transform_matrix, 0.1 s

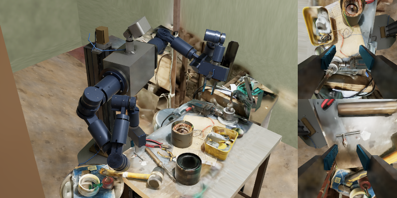R 270 -319 81, -4 7 -100, 86 -50 -7, 40. L 497 139 240, -6 -34 -94, -99 17 0, 51. Base. Head 5 58. Camera 940 -1459 1295, -38 73 -56, 89 46 0
right matrix: 0.506 0.862 -0.035 0.270 0.862 -0.502 0.072 -0.319 0.044 -0.067 -0.997 0.081; gripper: 0.040
left matrix: -0.157 -0.986 -0.057 0.497 -0.924 0.167 -0.343 0.139 0.348 -0.001 -0.938 0.240; gripper: 0.051
base: 0.000 0.000 0.000
head: 0.086 1.012

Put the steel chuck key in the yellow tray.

right matrix: 0.505 0.862 -0.035 0.267 0.862 -0.502 0.072 -0.319 0.044 -0.067 -0.997 0.078
